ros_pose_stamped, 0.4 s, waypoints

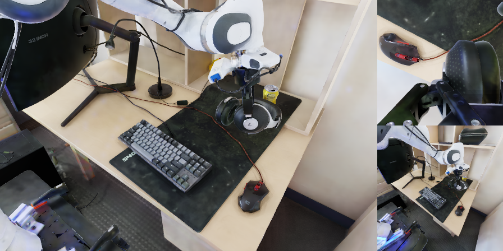R 654 -287 179, -5 -22 -97, 92 37 -13, 51. Camera 64 -470 638, 62 44 -65, 58 -82 0
pose: {position: {x: 0.6535, y: -0.2867, z: 0.1792}, orientation: {x: 0.549, y: 0.828, z: -0.106, w: 0.043}}
gripper: {position: 0.0510}

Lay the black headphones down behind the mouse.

pose: {position: {x: 0.6209, y: -0.3117, z: 0.1324}, orientation: {x: 0.678, y: 0.720, z: -0.144, w: 0.026}}
gripper: {position: 0.0106}
